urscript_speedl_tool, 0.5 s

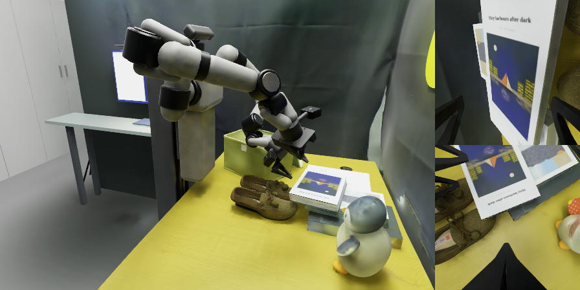R 238 298 724, 44 83 34, 60 1 -80, 0. L 286 415 891, 70 56 -45, -47 83 29, 87. Base. Camera 567, 0 34 94, 100 0 0

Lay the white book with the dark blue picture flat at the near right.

speedl(in_tool([-0.010, 0.006, -0.005, -0.01, -0.03, 0.02]), a=5) # right
rq_move(255) # right
speedl(in_tool([-0.001, 0.050, 0.036, -0.01, -0.01, 0.02]), a=5) # left
rq_move(7) # left
set_base([0.000, 0.000, 0.000])
